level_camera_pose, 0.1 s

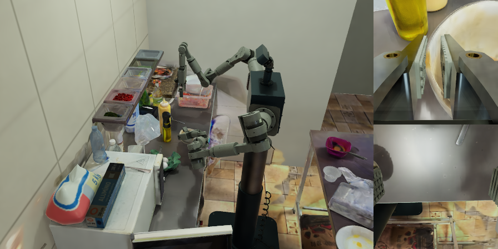R -28 1111 2001, 1 100 2, 17 -2 99, 81. L -41 1306 1771, -40 58 71, 87 1 49, 11. Camera 1404, 0 56 83, 100 0 0
R493778750501600502517498599081 L490827693460558571587501549011

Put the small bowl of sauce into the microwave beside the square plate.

L491822692459558571587501550000
